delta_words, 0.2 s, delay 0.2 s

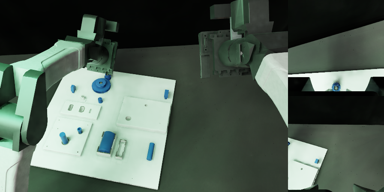R 181 502 478, -10 69 71, 99 2 13, 70. L -122 661 634, 17 73 66, 97 0 -25, 32. Camera 717, 0 78 63, 100 0 0

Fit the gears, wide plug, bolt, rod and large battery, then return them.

R right 0 tipaway 0 close 1 L left 4 down 3 away 2 tipaway 0 open 1
